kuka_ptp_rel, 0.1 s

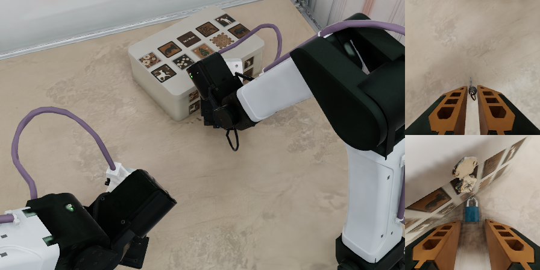R joints 19 106 50 2 25 28, 417 -244 13, 64 -24 -73, -32 -95 3, 37. L joints -68 91 56 -36 -26 -30, 195 24 72, 51 -10 -85, -48 -86 -19, 13. Camera -120 -12 697, 57 -19 -80, -33 -94 -1

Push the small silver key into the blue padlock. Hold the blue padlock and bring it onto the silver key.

R: PTP_REL {A1 -0.09, A2 0.62, A3 0.45, A4 0.04, A5 0.06, A6 0.14}
R: GRIP(36.5)
L: GRIP(6.0)
